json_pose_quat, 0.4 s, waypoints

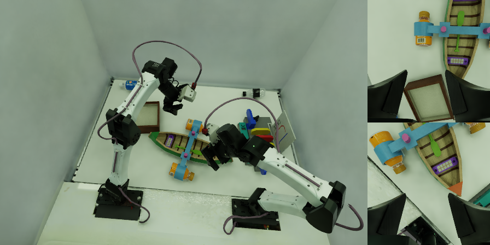R 165 -106 176, 36 43 -83, 77 -64 0, 82. L 382 74 228, -1 -58 -82, -97 19 -12, 73. Camera -195 21 944, 56 2 -83, 7 -100 2
{"right": {"position": [0.165, -0.106, 0.176], "rotation": [0.127, -0.866, -0.404, -0.266], "gripper": 0.082}, "left": {"position": [0.382, 0.074, 0.228], "rotation": [0.194, 0.591, -0.748, 0.233], "gripper": 0.073}}

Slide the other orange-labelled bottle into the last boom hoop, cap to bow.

{"right": {"position": [0.164, -0.106, 0.176]}, "left": {"position": [0.384, 0.074, 0.224], "rotation": [0.193, 0.593, -0.748, 0.228], "gripper": 0.074}}
